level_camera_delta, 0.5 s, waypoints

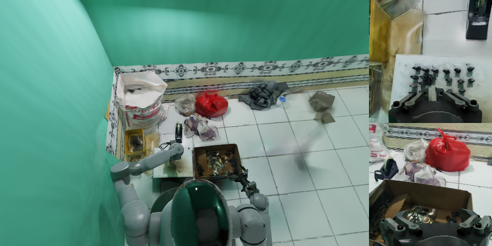R 347 1279 283, -27 55 79, 94 -2 33, 97. L -138 1374 404, -29 94 18, 95 27 13, 12. Camera 1534, 0 90 44, 100 0 0

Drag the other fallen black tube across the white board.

L488529507500500500499
